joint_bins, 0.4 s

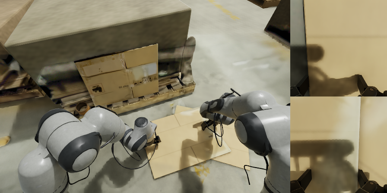R joints 18 26 -16 -129 28 149 -41, 519 -358 15, -3 11 -99, 34 -93 -11, 88. L joints -31 22 -9 -141 -3 167 -57, 372 57 12, 3 -11 -99, 33 -94 12, 88. Camera -15 7 1012, 64 9 -76, 5 -100 -7

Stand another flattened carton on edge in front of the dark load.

103 105 135 144 148 77 110 255 193 92 73 111 72 137 201 254
